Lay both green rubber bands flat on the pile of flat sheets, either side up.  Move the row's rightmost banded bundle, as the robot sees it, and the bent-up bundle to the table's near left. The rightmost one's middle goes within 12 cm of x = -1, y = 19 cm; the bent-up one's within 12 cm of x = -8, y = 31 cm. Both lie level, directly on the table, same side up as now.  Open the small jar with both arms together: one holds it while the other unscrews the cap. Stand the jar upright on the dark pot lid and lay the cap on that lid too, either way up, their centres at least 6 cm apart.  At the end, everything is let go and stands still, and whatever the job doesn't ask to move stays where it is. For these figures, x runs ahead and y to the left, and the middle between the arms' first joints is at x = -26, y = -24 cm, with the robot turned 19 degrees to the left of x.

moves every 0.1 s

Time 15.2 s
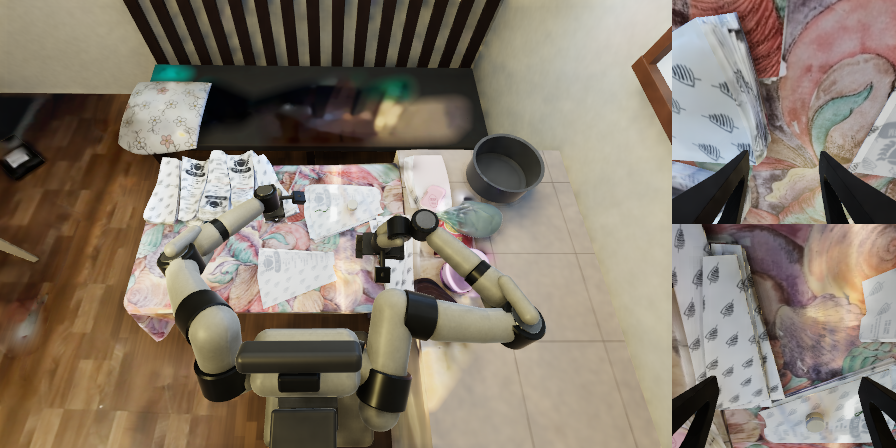C565 R536744334500600499400500504089e597680275 L454772381501600499520499402044e416690310

L431501483
L432502482
L433501482
L433499484
L433499484
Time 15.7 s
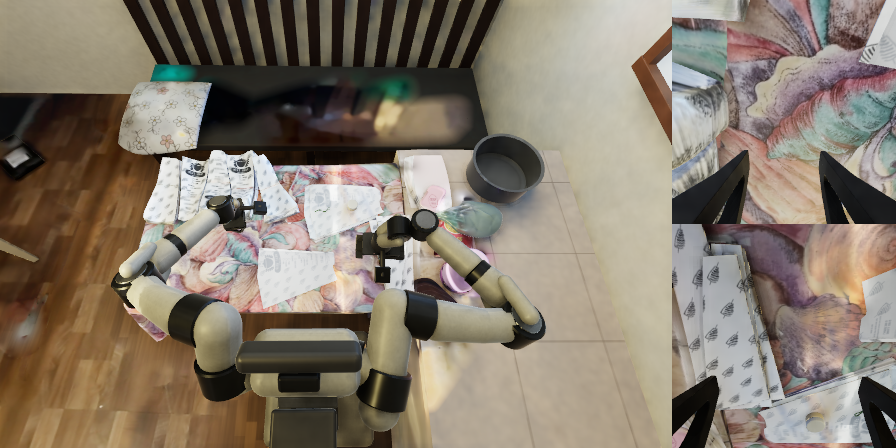C565 R536744334500600499400500504089e597680275 L420773371501600499520498402044e398683295

L433500483
L434500482
L434500482
L432500482
L432499482
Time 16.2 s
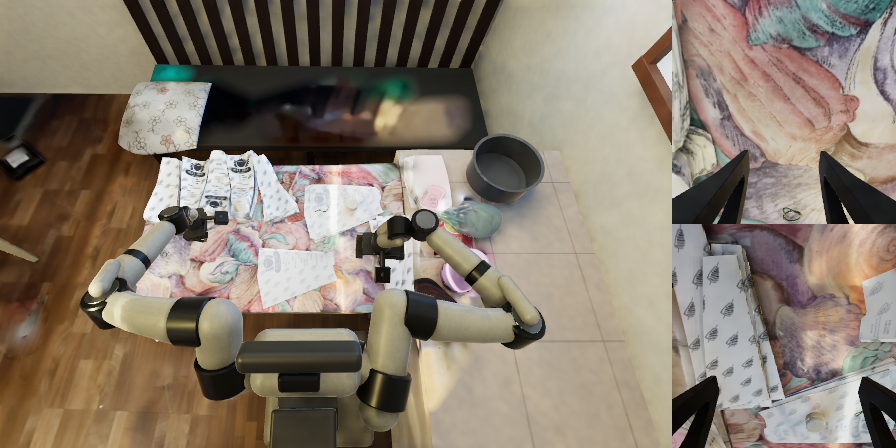C565 R536744334500600499400500504089e597680275 L390773362501600499519498402044e390677284

L434498482
L435498483
L436498483
L438499482
L453509485
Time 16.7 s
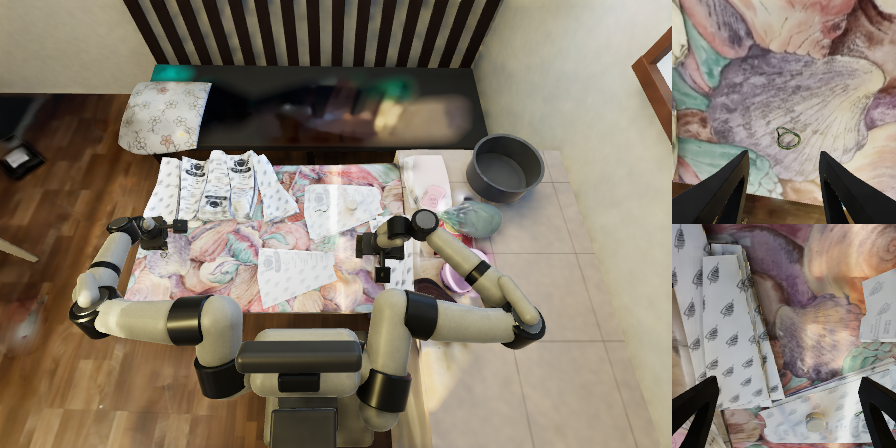C565 R536744334500600499400500504089e597680275 L363772355502600500520500402044e388676280

L465518488
L486525494
L499527498
L503516502
L502505504
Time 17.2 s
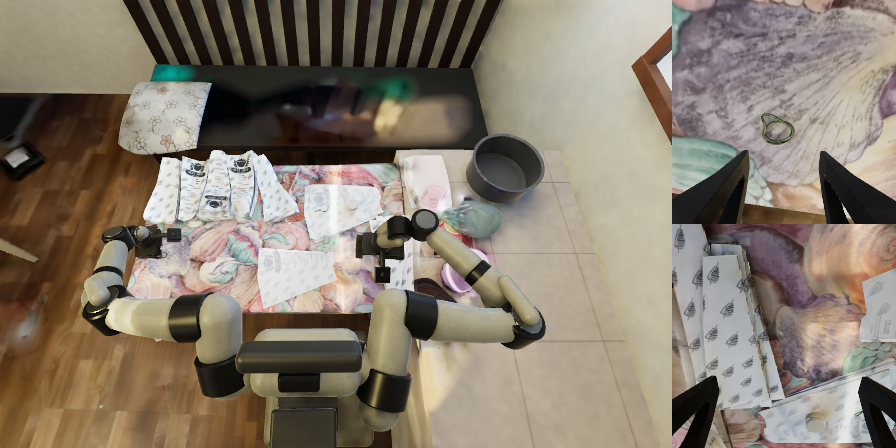C565 R536744334500600499400500504089e597680275 L355781351501600498521498402044e389683283

L497499503
L495498502
L496498502
L498499502
hold
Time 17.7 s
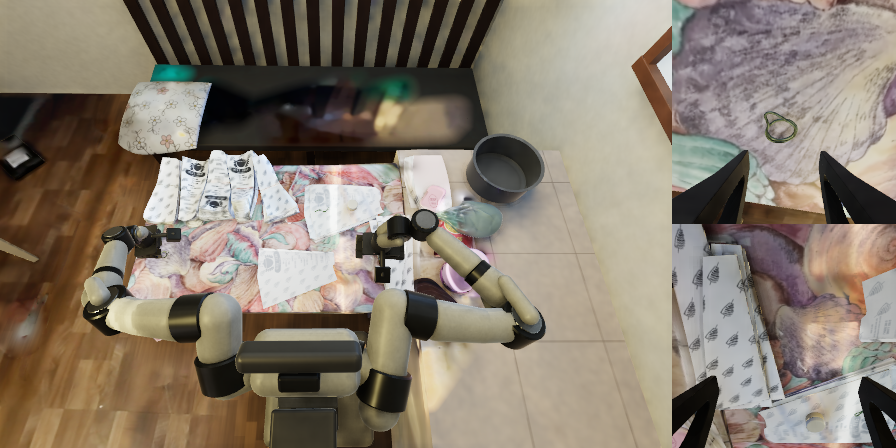C565 R536744334500600499400500504089e597680275 L355781351501600499521499402044e389684283

hold
hold
hold
L500508500
L499516500
L501522500
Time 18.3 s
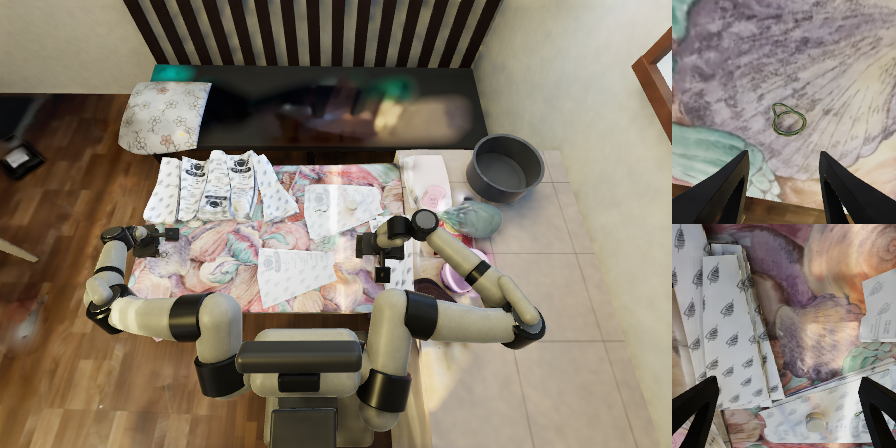C565 R536744334500600499400500504089e597680275 L353782352499600501521501402044e389685284

L505525498
L505521499500501498496
L503516500
L502510499500500500492
L503506499499500500492
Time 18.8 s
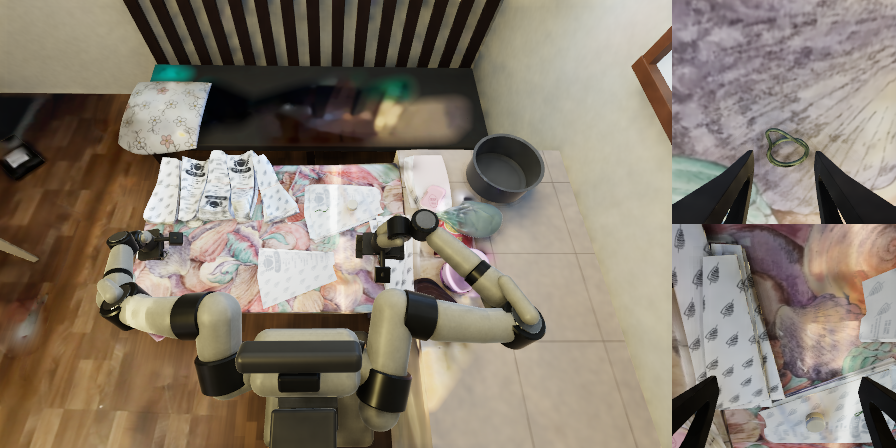C565 R536744334500600499400500504089e597680275 L353790352500600501520501402036e391691286

L502503499499500500492
L502502499499500500492
L501502499500500500492
L500501498499499500492
L500501498499499500492
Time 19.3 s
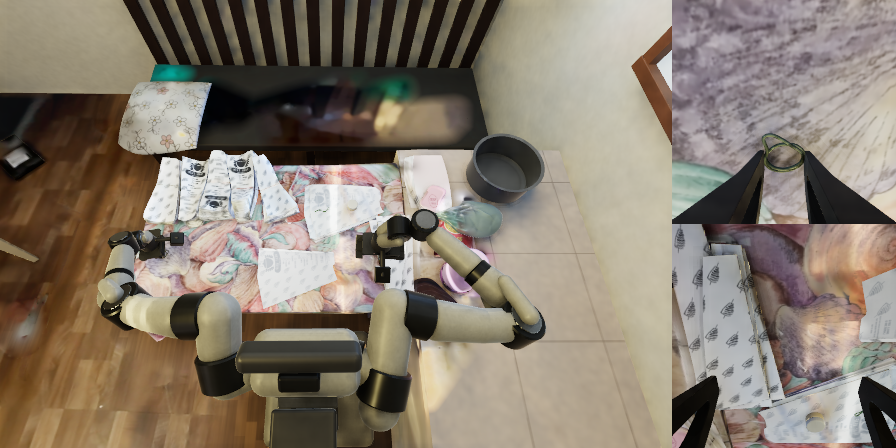C565 R536744334500600499400500504089e597680275 L353790352500600501520500402025e392691286

L500501499500499500495
L500501499500500500495
L501501498499500499506
L501501498
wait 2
L501489500
L502477500
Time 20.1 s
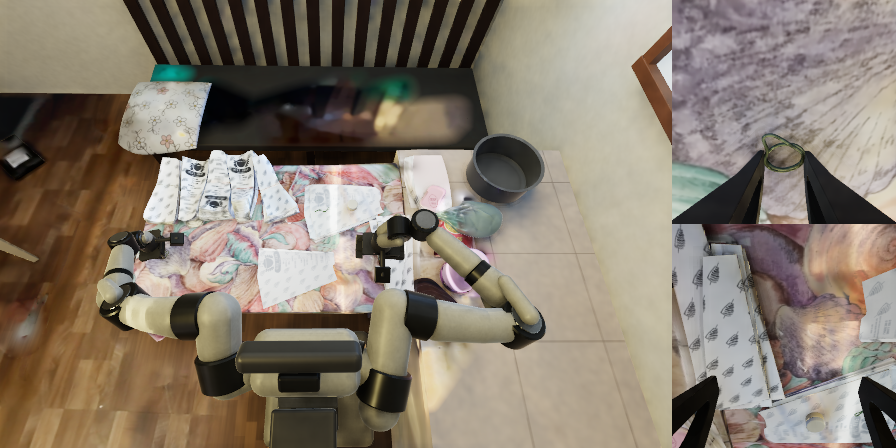C565 R536744334500600499400500504089e597680275 L355790350502600499520498402025e391690286

L517467504
L530460511
L549469516
L557480518
L563487518
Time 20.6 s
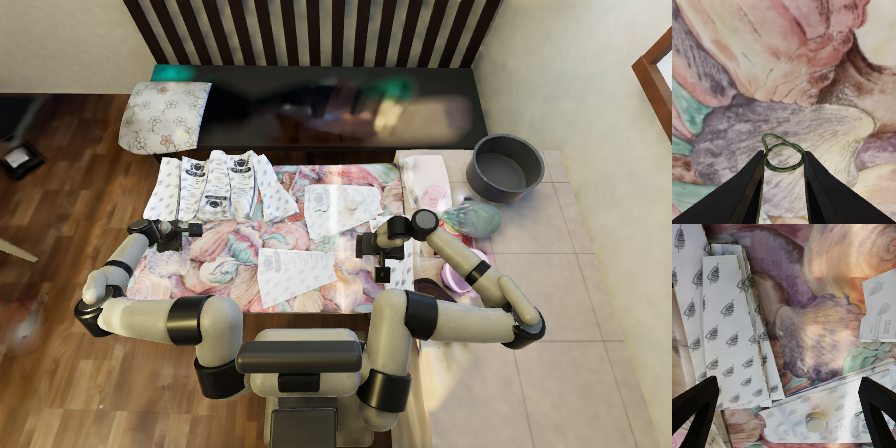C565 R536744334500600499400500504089e597680275 L373778354501600498521498402025e389678281

L564490518
L566491520503500500500
L567492521503500500500
L569495519
L569496518
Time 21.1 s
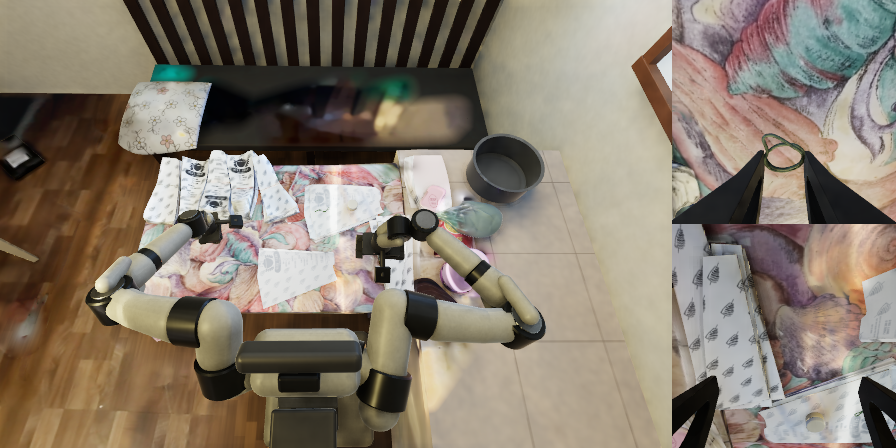C565 R536744334500600499400500504089e597680275 L408776361501600498522498402025e393679288

L570496518
L569496519
L569497518
L570497518
L571497516
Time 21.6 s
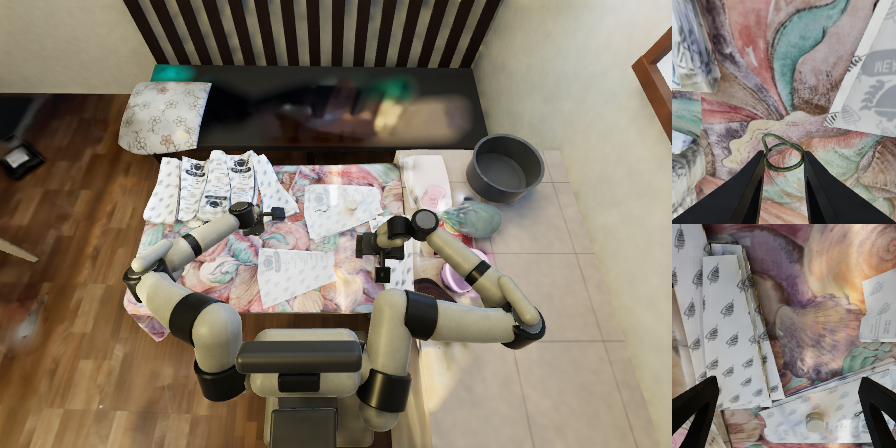C565 R536744334500600499400500504089e597680275 L442776368501600499521499402025e405687301

L570497516
L569498516
L569500515
L571501514
L571501514
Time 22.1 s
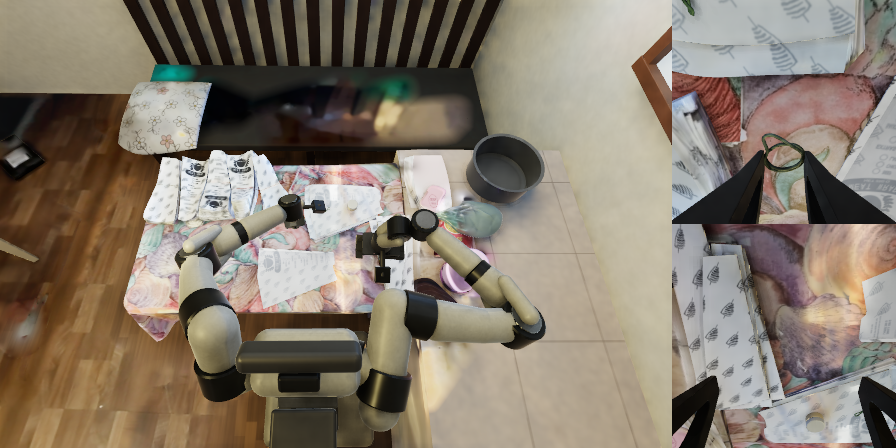C565 R536744334500600499400500504089e597680275 L474777376501600499521499402025e426694314

L569502513
L568502513
L549509509
L532517504
L512520502
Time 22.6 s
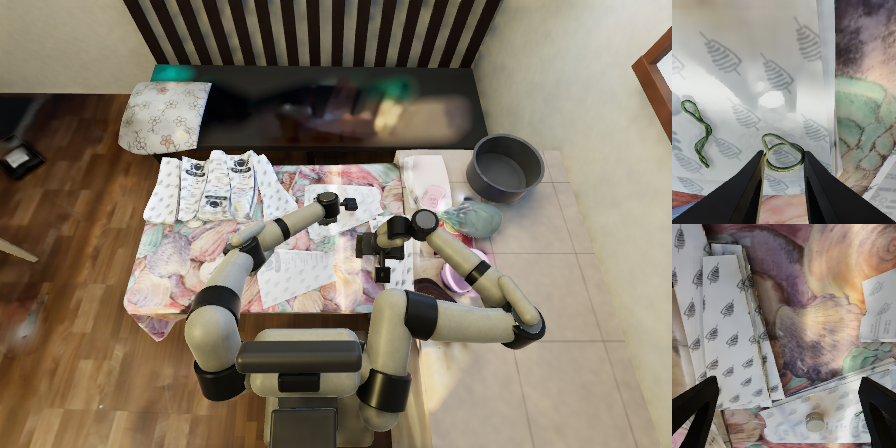C565 R536744334500600499400500504089e597680275 L497782380502600499520498402025e450698318

L501518503
L500507504502500500516
L502500504502501500516
L500498504502500501511
L500498504
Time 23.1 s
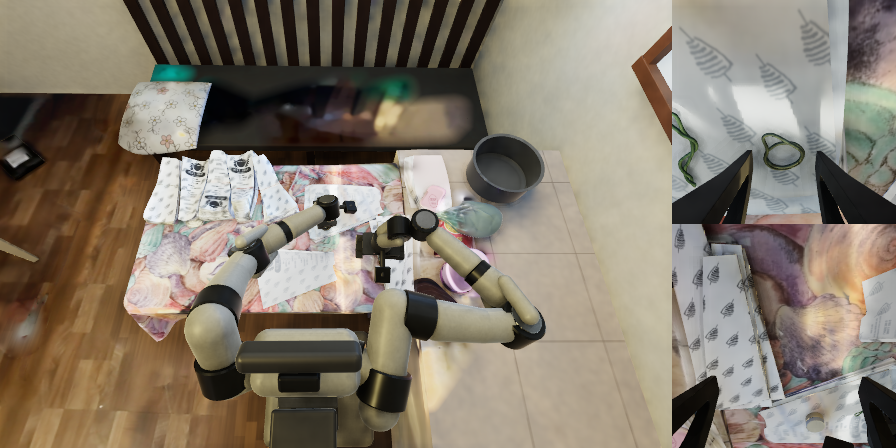C565 R536744334500600499400500504089e597680275 L497786380501600498521498402039e452701318

L501497504
L499497504
L499499503
L499500502
hold
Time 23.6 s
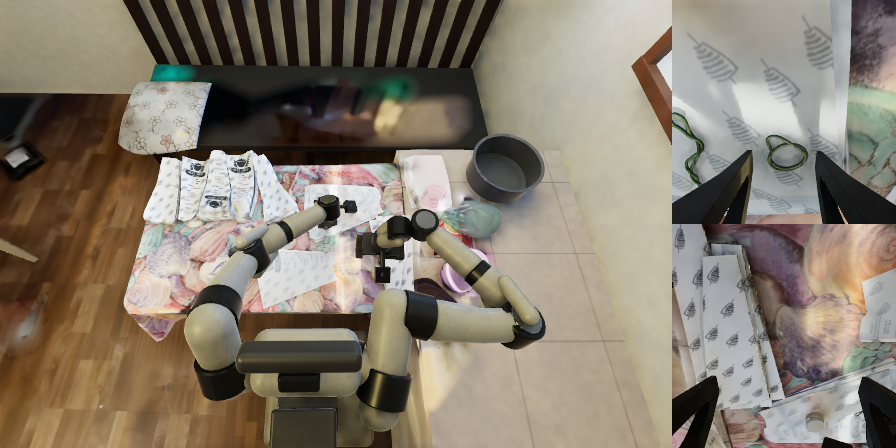C565 R536744334500600499400500504089e597680275 L497786380501600500521500402039e452700318

hold
hold
hold
L499491500500501500500
L499483500
L490477502501508501500
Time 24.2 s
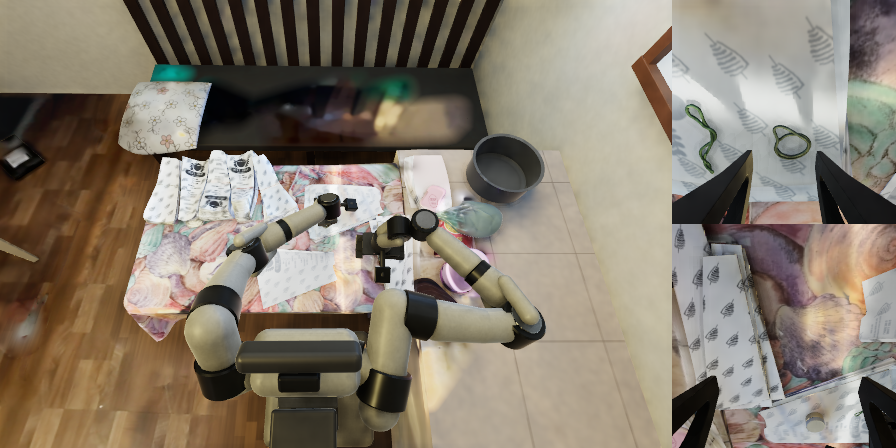C565 R536744334500600499400500504089e597680275 L497781381500600502518502402039e449698318

L480478501501515503500
L458483503501523505510
L443485506502528506510
L434486508503530508513
L432485508504530508508
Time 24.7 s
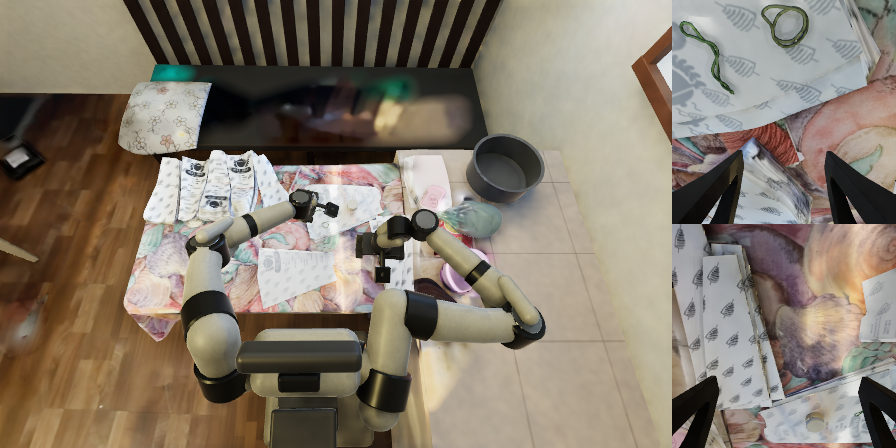C565 R536744334500600499400500504089e597680275 L477773383494599509472507404053e430687316

L436484507504531508511
L437484508504531507507
L437485509505530507511
L437485508505530507507
L438485507504531507511
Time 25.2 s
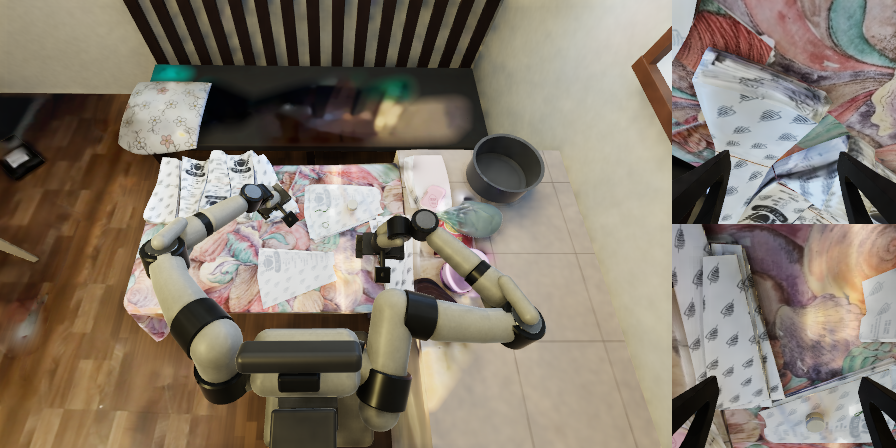C565 R536744334500600499400500504089e597680275 L452767387492597521428508432068e414675308

L437485507504530508508
L438485507504530508511
L441485507504530507507
L454495508503523505507
L467506508502515503500
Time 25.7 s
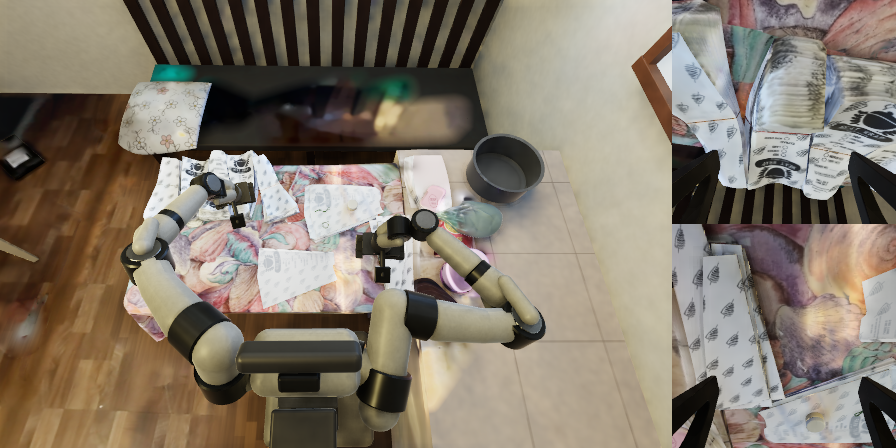C565 R536744334500600499400500504089e597680275 L423760391493594533403501477082e409669304

L487517506500508501500
L501525503498503499500
L506518501
L506507499
L501502498
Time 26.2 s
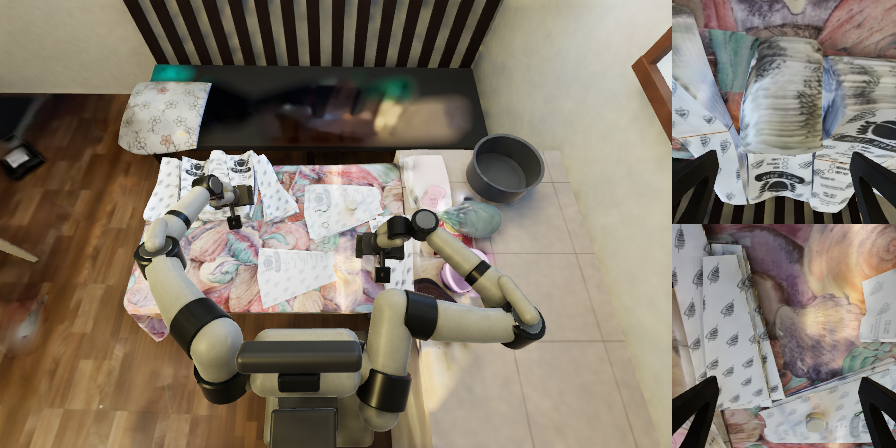C565 R536744334500600499400500504089e597680275 L420767394495594533401501483084e412675307

hold
hold
hold
hold
L499506502
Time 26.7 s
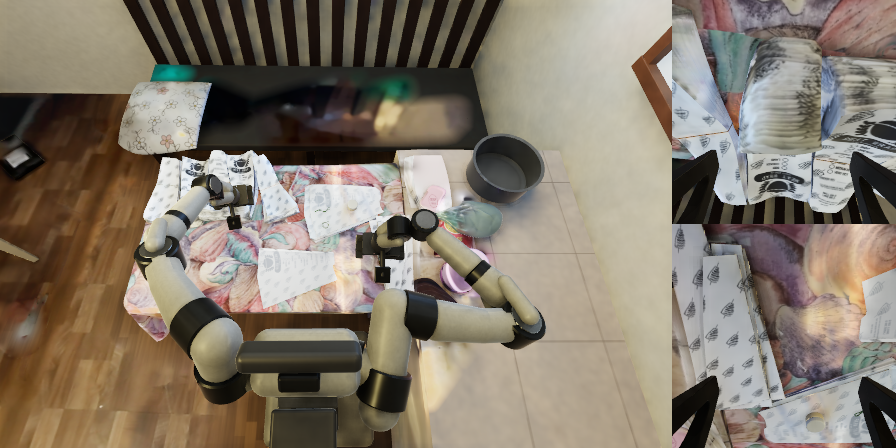C565 R536744334500600499400500504089e597680275 L419767394495594533401501483084e413675308

L498511505
L499518506
L504522505
L505520505
L504517504
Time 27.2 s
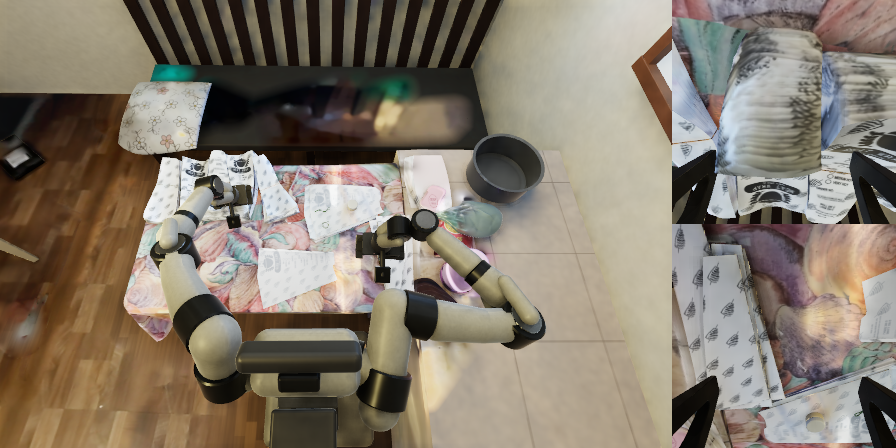C565 R536744334500600499400500504089e597680275 L417774397495594534401500483084e417680311

L504511501499501500460
L504505500499500500460
L503502500500500501460
L502501500500500501460
L500501500500500501460
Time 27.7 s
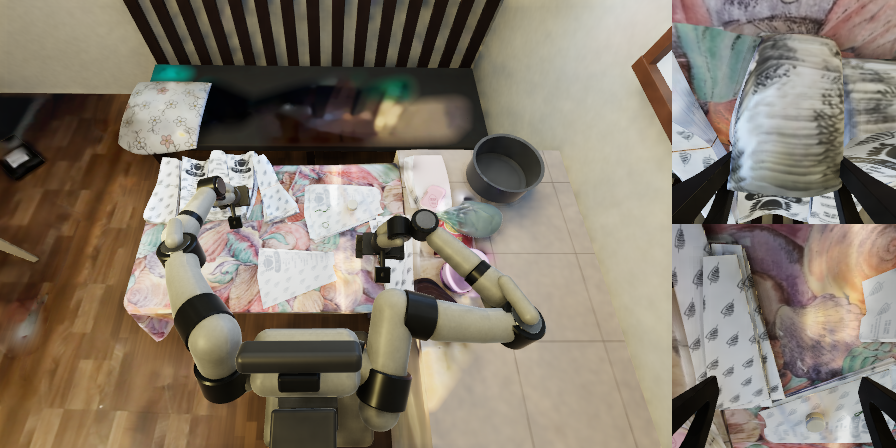C565 R536744334500600499400500504089e597680275 L418776398495594533401500483058e419682312

L500501499500500501460
hold
hold
hold
hold
L500491500
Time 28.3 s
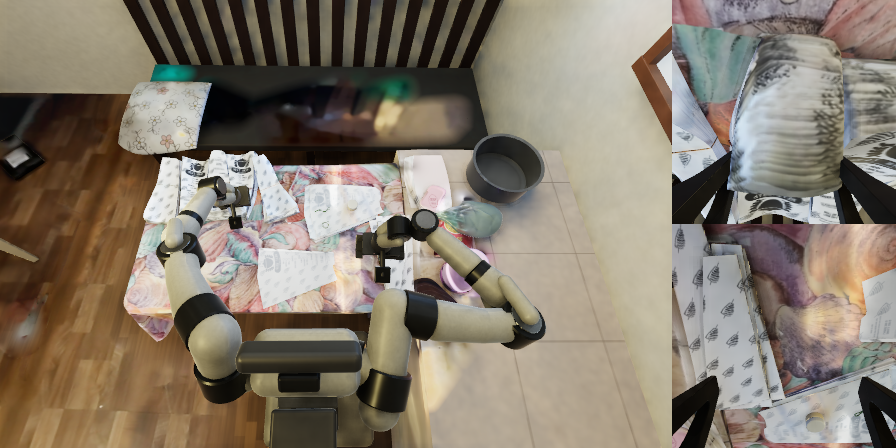C565 R536744334500600499400500504089e597680275 L418776397494594533401500483058e418681312

L500481500
L499463501
L497448503
L485451487
L473463468501498500490
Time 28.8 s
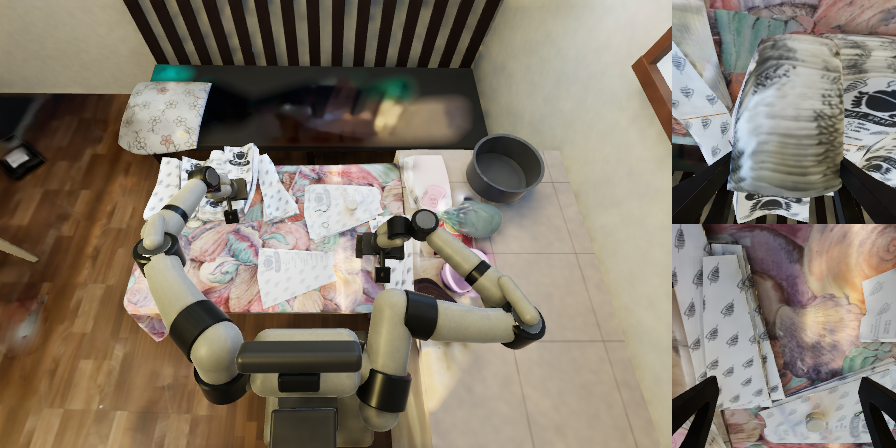C565 R536744334500600499400500504089e597680275 L419759393496594533401501485058e411670306

L459484451500497501490
L453493448501496502490
L456495448502496501490
L464494449502497499490
L465493451502498499490
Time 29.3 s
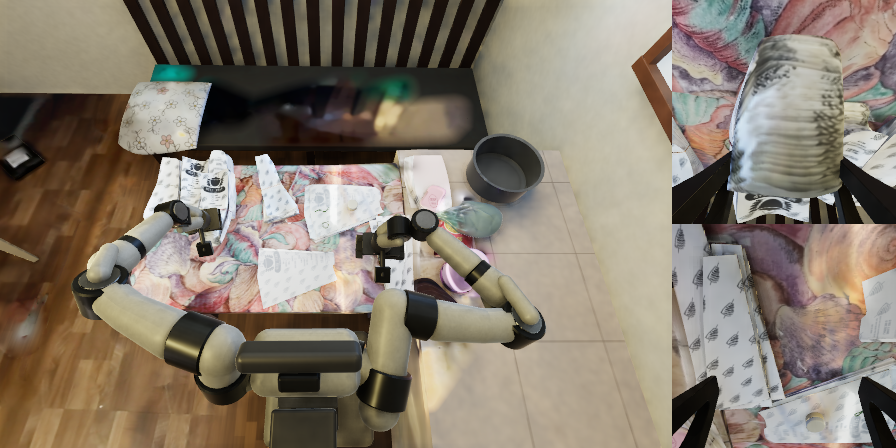C565 R536744334500600499400500504089e597680275 L401759364493595530402499480058e397658284

L463494451
L462495449502498500490
L464496448
L464497448502498500490
L464498447
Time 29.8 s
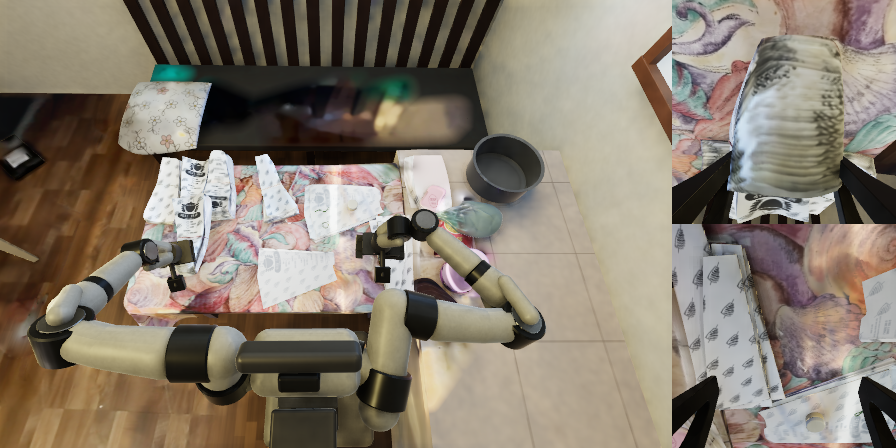C565 R536744334500600499400500504089e597680275 L384759338493595531402500478058e392651264

L464498446501498500490
L464498446
L467501452
L471504458502498500490
L482519475
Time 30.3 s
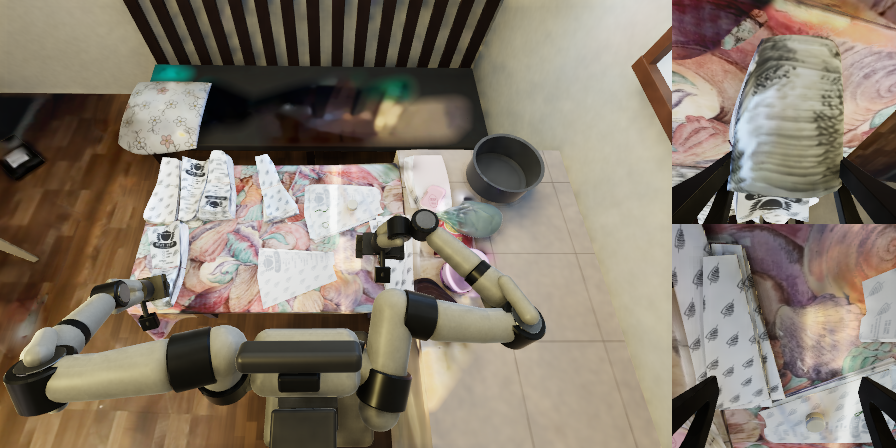C565 R536744334500600499400500504089e597680275 L371761314492595531403500476058e393648250

L490532488
L499532497
L505524502
L503515504
L499511504
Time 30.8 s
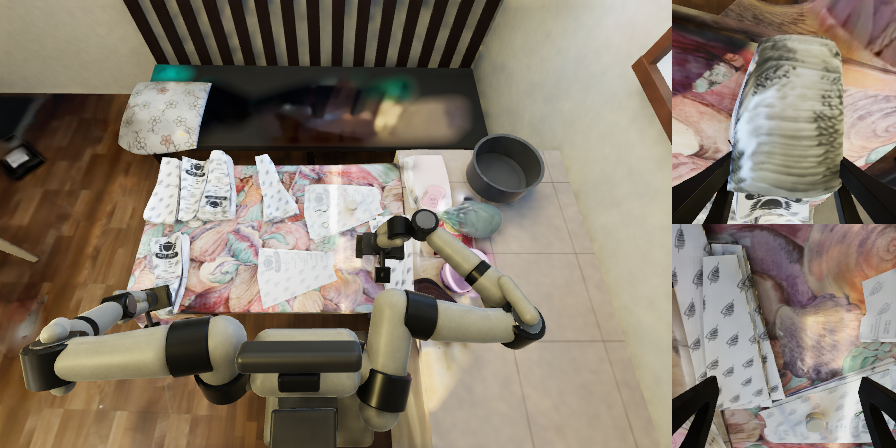C565 R536744334500600499400500504089e597680275 L368774310491595531403499475058e391654257

L500506504501501499533
L501502504501501499533
L501499503501501499529
L501498504501501500509
L500498504
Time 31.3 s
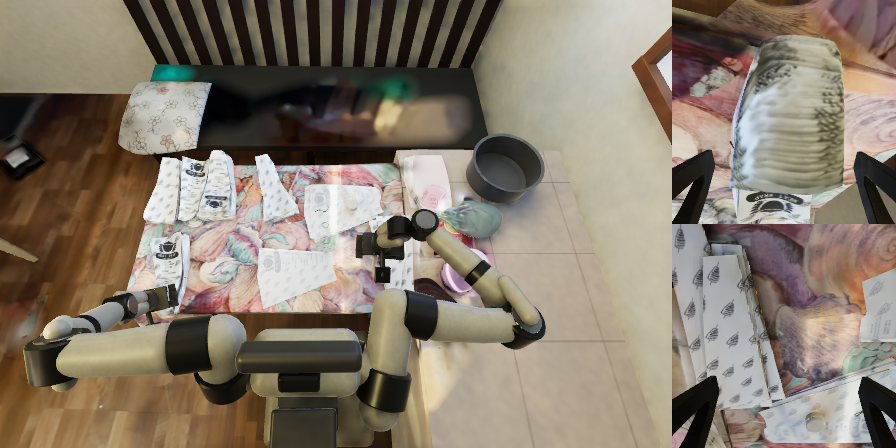C565 R536744334500600499400500504089e597680275 L368776310492595531403500475089e390655258

L500499503
L500499503
L501499503
L501499502
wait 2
L500492500
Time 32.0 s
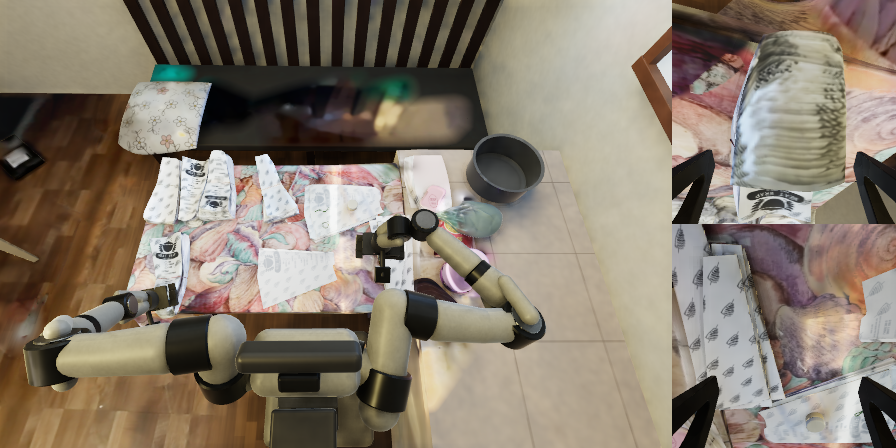C565 R536744334500600499400500504089e597680275 L368775311492594532403500476089e390654258

L500484500
L502472502
L505465503500498500500
L521475521500497500460
L534489535500497501460
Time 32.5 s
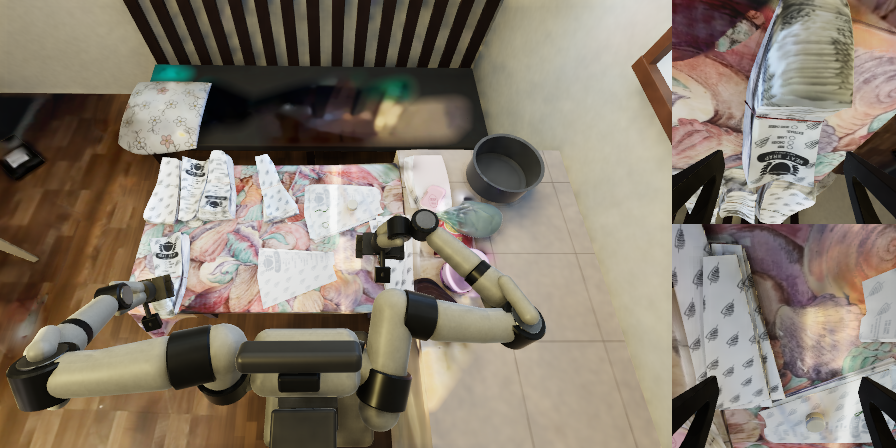C565 R536744334500600499400500504089e597680275 L371764314491594532404499473076e392649251

L549500544500498500460
L552503543499499499460
L547503542499498500476
L548503541499497500491
L550504540
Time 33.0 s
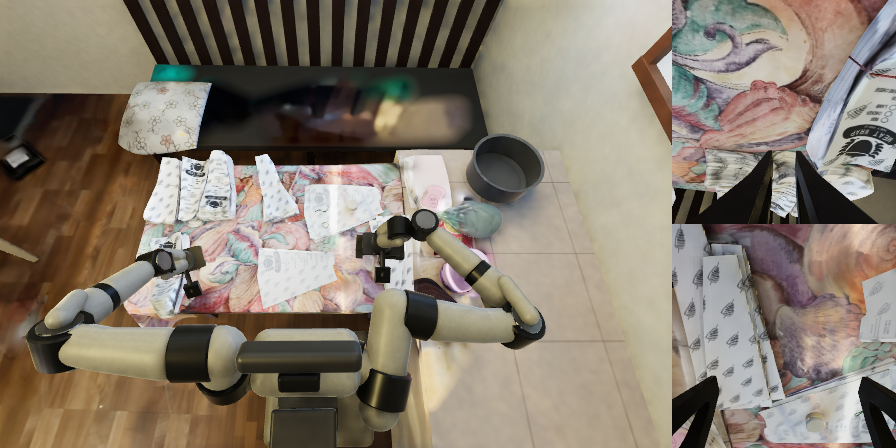C565 R536744334500600499400500504089e597680275 L396764339489594532405500469014e392653266

L550505540499498499500
L549504541499497500500
L548504540499497500500
L547504541499498500500
L547505540499497500500
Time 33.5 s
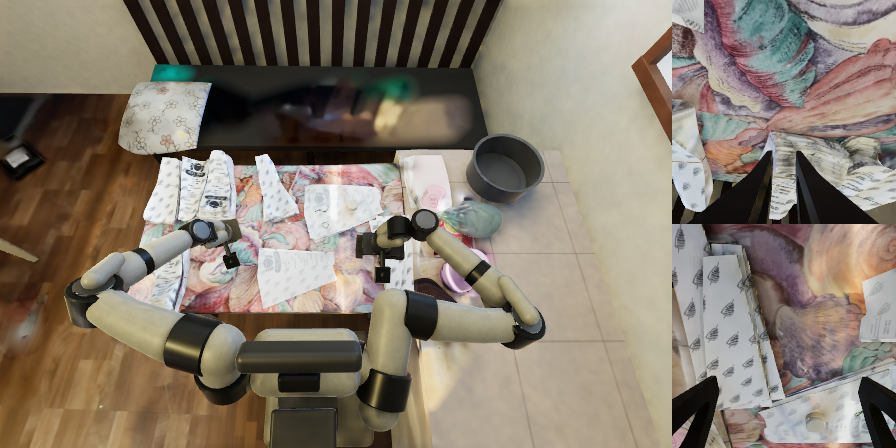C565 R536744334500600499400500504089e597680275 L420764361489594532406501466014e397660284

L548506540499497500500
L549506539498497500500
L548507539498497500500
L549508539
L549511538499498500500
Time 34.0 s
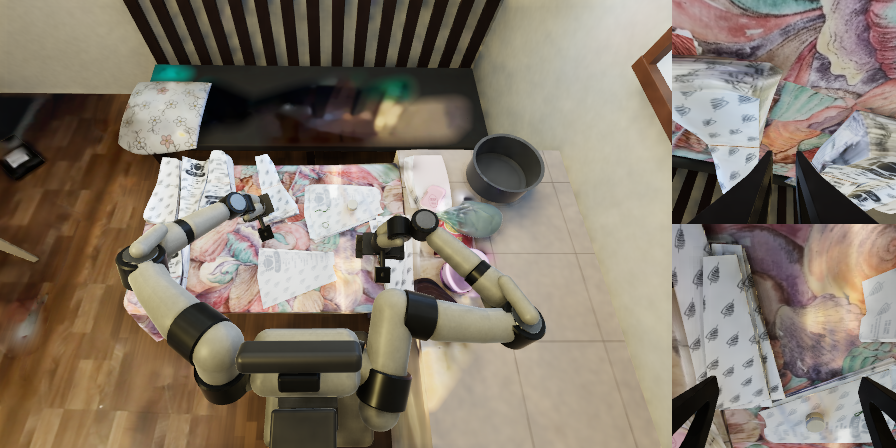C565 R536744334500600499400500504089e597680275 L442765384487594532408501461014e409670303

L550512536498498500500e536532533
L541518529
L530523522498500500500
L513528510
L503527505
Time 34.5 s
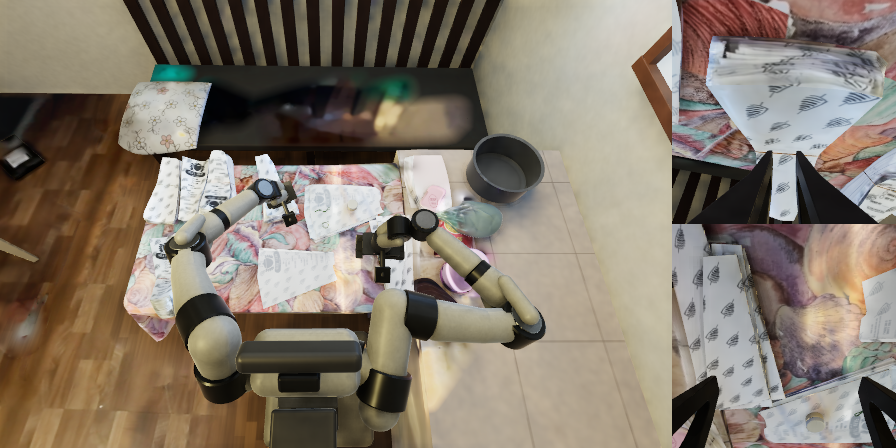C565 R536744334500600499400500504089e597680275 L456773397486594531409500458014e423682314

L501516502
L501507499
L502502498
L502501498
L502501498
L501501498
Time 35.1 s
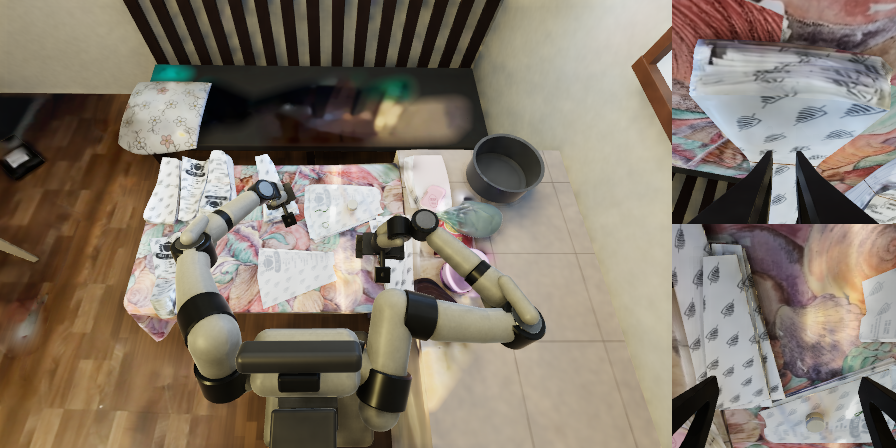C565 R536744334500600499400500504089e597680275 L455776398485594531409500458014e425685315

hold
hold
hold
hold
L500508505
L499516510
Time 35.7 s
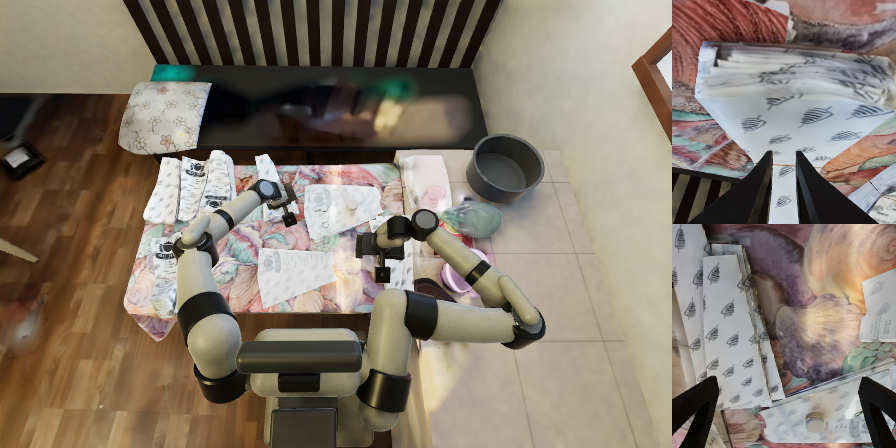C565 R536744334500600499400500504089e597680275 L455777399486594531409500459014e426685315

L500519508500501500500
L502518503
L502514499
L502510496
L501506484
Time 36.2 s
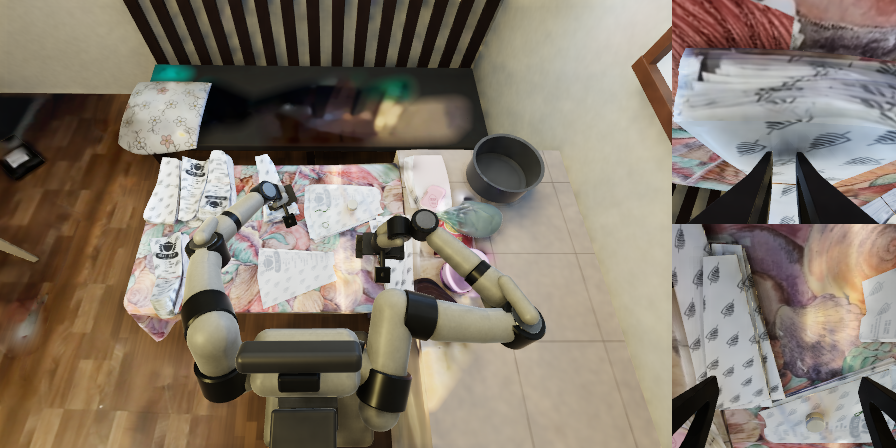C565 R536744334500600499400500504089e597680275 L456783400487594532408501460014e430689316

L502505472
L500505464
L495505464498498502500
L493503465498498502500
L494502466498498502500
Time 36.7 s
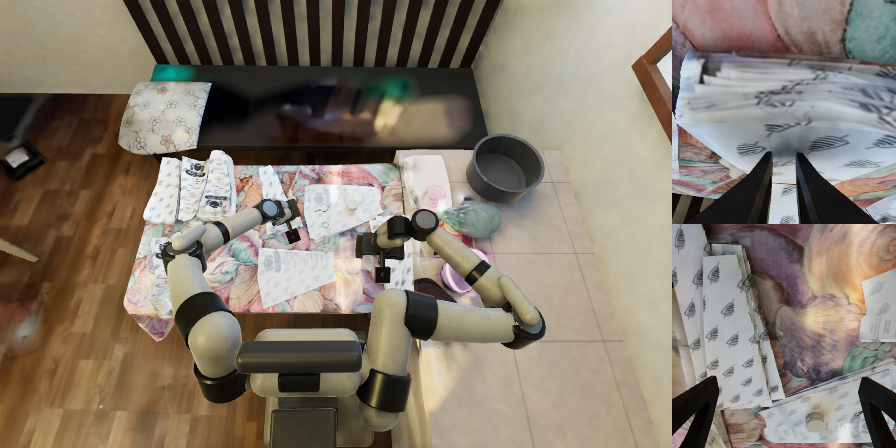C565 R536744334500600499400500504089e597680275 L459783385488594532408502461014e419686311

L492494482499501502511
L491486498500503502511
L487481519502508502540
L483481532504512502534
L481488543504508502540
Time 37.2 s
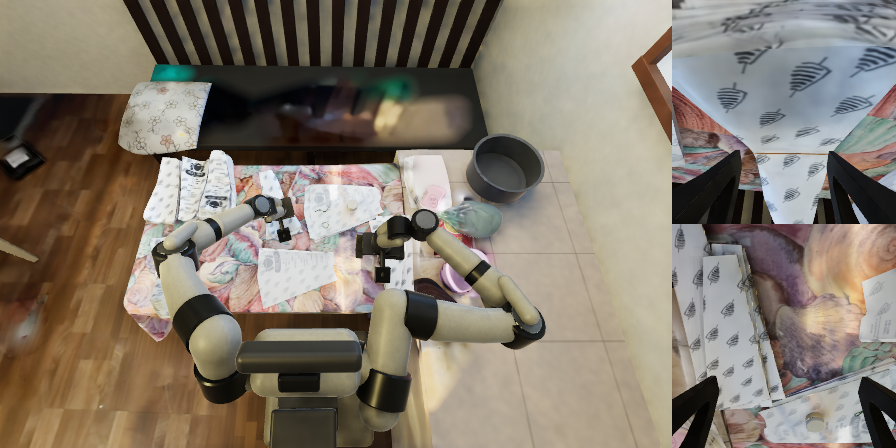C565 R536744334500600499400500504089e597680275 L454777389490593535404500473060e418682311

L485495545502502501523
L493504539500500500524
L497513529499501499514
L500520516499501499508
L502521509
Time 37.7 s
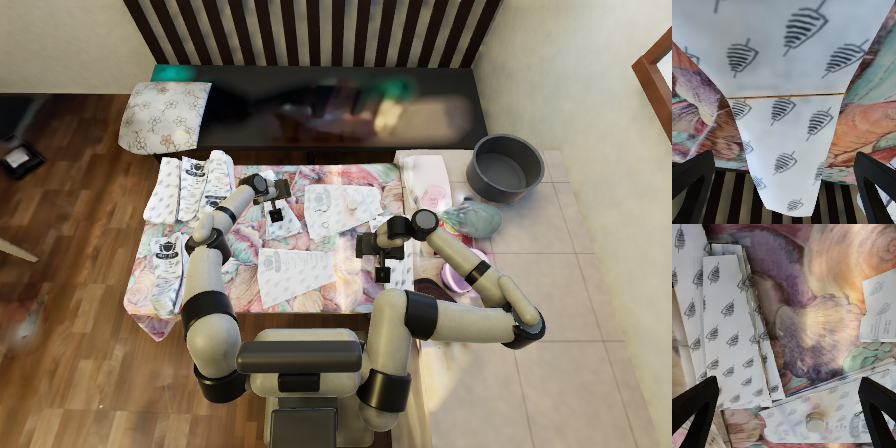C565 R536744334500600499400500504089e597680275 L447779407490592537403500474089e432687318

L503515502
L506506500
L502501499
hold
hold
L500507500499498500500
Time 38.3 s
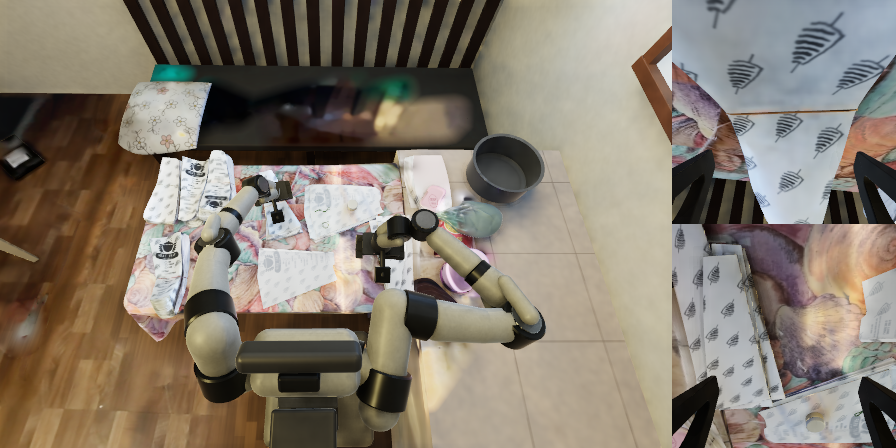C565 R536744334500600499400500504089e597680275 L448782407490593536404500474089e436689319

L500512501499496500500
L502516502
L502518502
L502518501
L501519499
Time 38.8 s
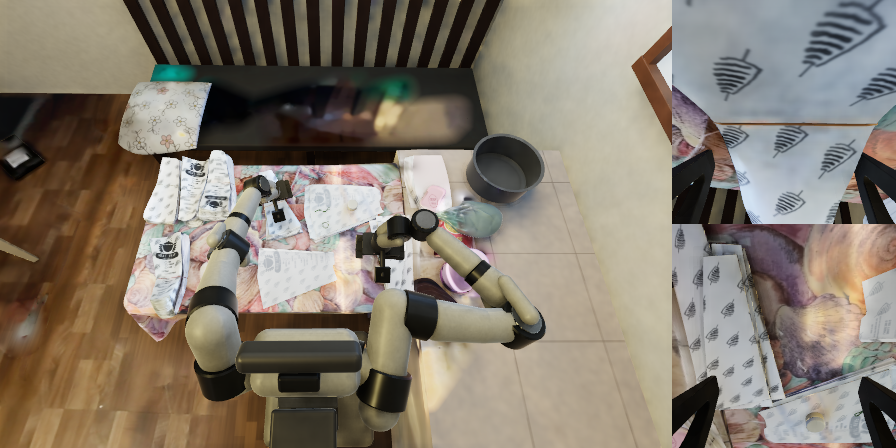C565 R536744334500600499400500504089e597680275 L447787410490593536404501471089e441696320

L501514497
L502507497
L502502498
hold
hold
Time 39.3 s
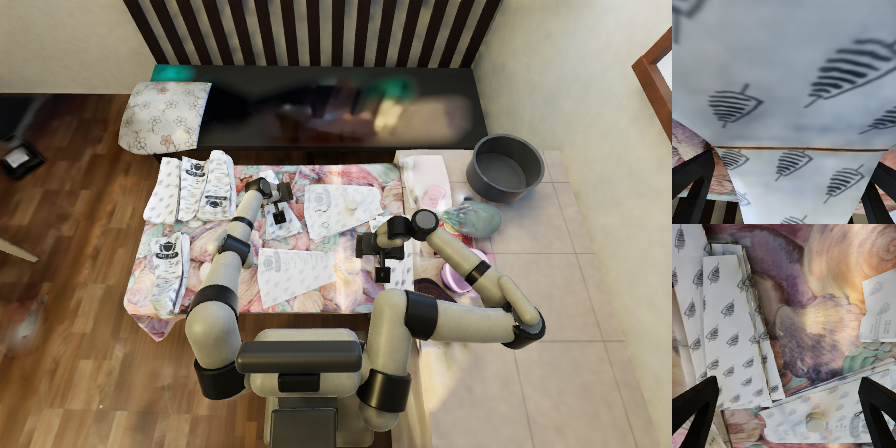C565 R536744334500600499400500504089e597680275 L448790409490593536404501471089e441700319

hold
hold
hold
L500500500500500501460
L500500500500500500460
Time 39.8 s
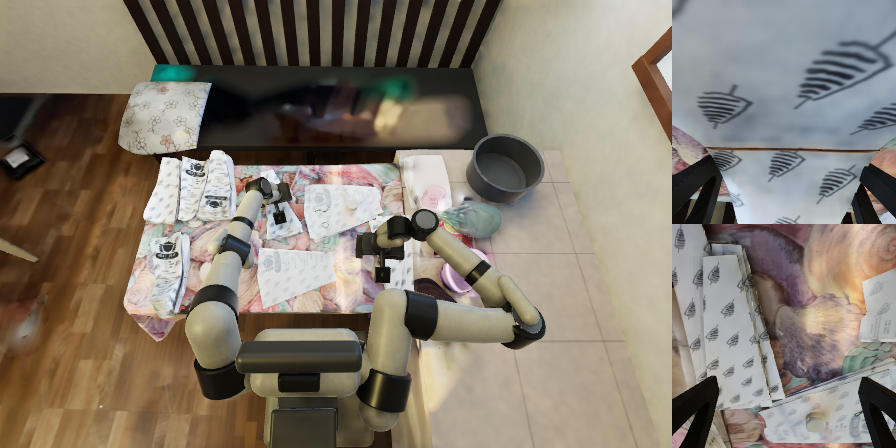C565 R536744334500600499400500504089e597680275 L448790409489593536404500471073e441700319

L500500500500500500460
L499500500500500500460
L499500500500500500460
L499500500500500500460
L499491500
